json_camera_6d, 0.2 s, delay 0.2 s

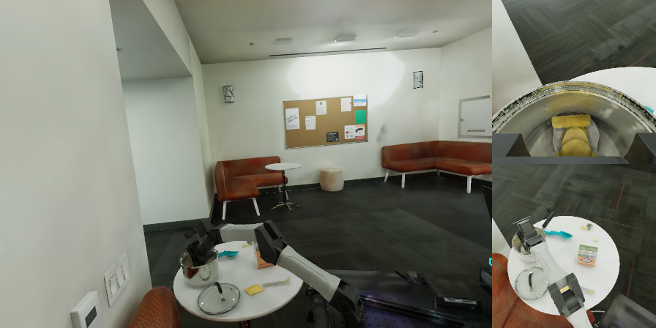R -219 476 1110, -57 64 52, 56 -16 81, 36. Camera 646, -9 -99 -14
{"arm": {"position": [-0.219, 0.476, 1.110], "rotation": [-0.607, -0.748, 0.268, 0.558, -0.161, 0.814], "gripper": 0.036}}

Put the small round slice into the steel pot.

{"arm": {"position": [-0.229, 0.463, 1.115], "rotation": [-0.568, -0.788, 0.238, 0.564, -0.162, 0.810], "gripper": 0.025}}
